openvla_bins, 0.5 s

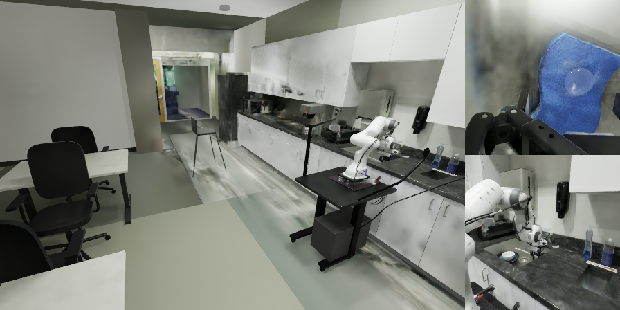R 1760 125 2589, 1 94 34, -40 -31 86, 88. Camera 895, 0 -94 -35

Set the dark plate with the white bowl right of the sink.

97 94 136 169 121 145 104
